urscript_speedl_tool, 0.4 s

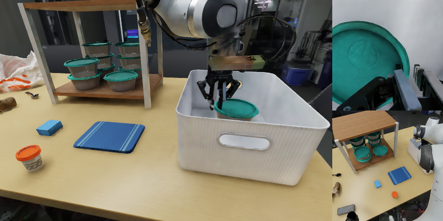R 163 264 543, 0 100 0, -100 0 -6, 24. Camera 338, -1 46 89, 100 2 0

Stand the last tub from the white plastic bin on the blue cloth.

speedl(in_tool([-0.001, -0.001, 0.001, 0.00, 0.00, 0.00]), a=5)
rq_move(193)
